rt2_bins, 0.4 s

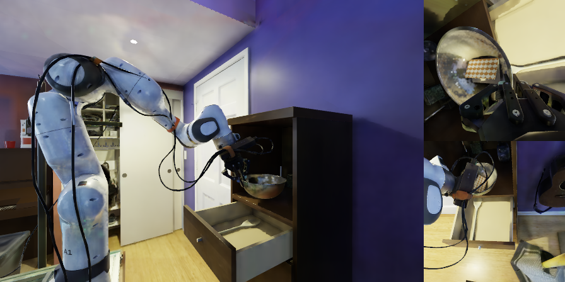R 544 -46 314, 40 -11 -91, -88 24 -41, 10. Camera 110 -629 493, 44 90 0, 90 -44 0

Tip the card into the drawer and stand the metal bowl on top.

0 65 129 133 149 135 118 254
